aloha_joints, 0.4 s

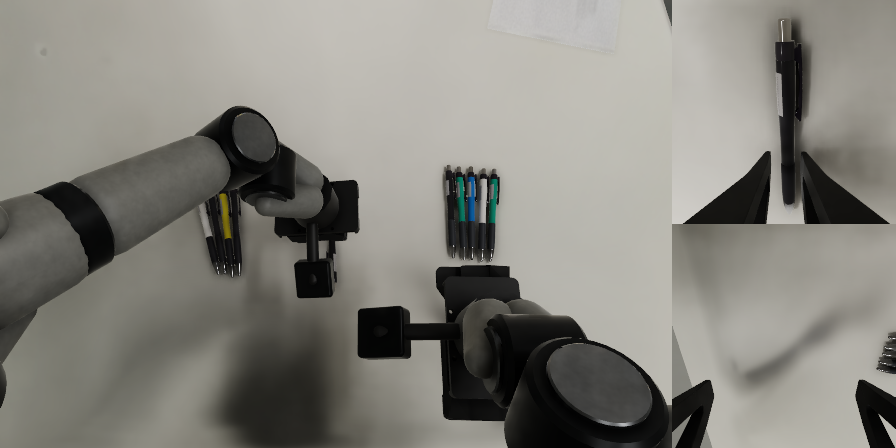R joints -53 73 -75 -142 -7 59 -57, 296 -182 145, -2 -1 -100, 100 -1 -2, 89. L joints -60 -1 -82 -43 -46 -41 -36, 463 -44 24, 1 -18 -98, -1 98 -18, 19. Camera 247 -53 651, 34 0 -94, 1 -100 0
[-1.041, -0.012, -1.437, -0.751, -0.810, -0.718, -0.624, 0.21, -0.933, 1.282, -1.316, -2.475, -0.118, 1.032, -1.001, 0.99]

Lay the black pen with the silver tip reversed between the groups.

[-1.210, 0.107, -1.471, -0.960, -0.586, -0.717, -0.731, 0.34, -0.933, 1.279, -1.321, -2.481, -0.119, 1.042, -0.997, 0.99]
